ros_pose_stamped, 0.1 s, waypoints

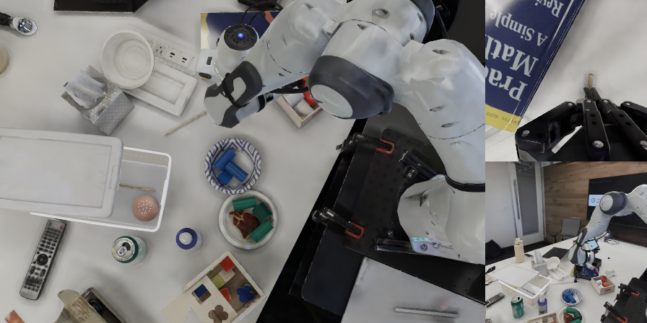R 557 -124 14, 8 10 -99, -79 61 -1, 3. Camera 355 257 1264, 7 -19 -98, -93 -38 0
pose: {position: {x: 0.5567, y: -0.1236, z: 0.0137}, orientation: {x: -0.442, y: 0.895, z: 0.024, w: 0.059}}
gripper: {position: 0.0032}

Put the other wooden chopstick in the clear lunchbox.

pose: {position: {x: 0.5544, y: -0.1222, z: 0.0887}, orientation: {x: -0.441, y: 0.896, z: 0.025, w: 0.056}}
gripper: {position: 0.0000}
